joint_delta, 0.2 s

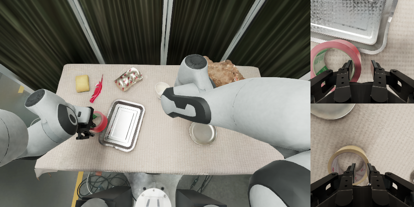R joints 2 18 14 -131 -4 149 128, 513 -99 86, 0 4 -100, -42 91 4, 22. L joints 6 4 6 -157 -24 152 77, 360 313 60, -6 -20 -98, -100 -3 7, 36. Camera 185 -4 837, 39 2 -92, 5 -100 -1

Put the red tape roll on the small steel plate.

R425448531447626488377500 L495518498509494514505501
